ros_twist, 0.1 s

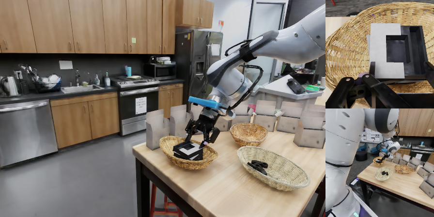R 575 103 64, -14 64 -75, 98 18 -3, 72. Camera 77 516 423, 84 -45 -31, -47 -88 1

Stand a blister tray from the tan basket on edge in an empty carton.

twist: {linear: {x: 0.016, y: -0.018, z: 0.083}, angular: {x: -0.16, y: -0.19, z: 0.06}}
gripper: {position: 0.062}
